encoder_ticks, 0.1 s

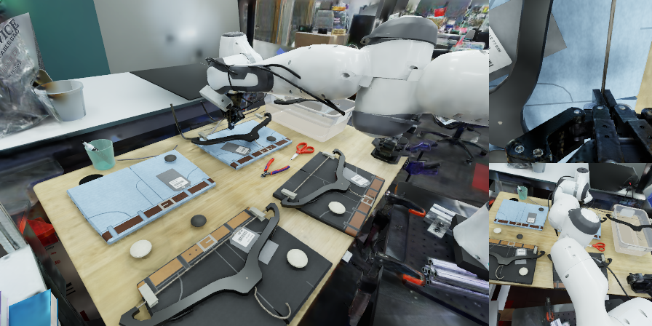R joints 24 88 -73 -50 71 111 79, 807 -112 65, 10 -18 -98, 96 -23 14, 5. Camera 308 608 481, 42 -71 -56, -83 -55 7
2319,3049,1213,1478,2851,3316,2945,5

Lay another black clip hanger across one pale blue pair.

2303,3054,1223,1497,2857,3331,2939,0
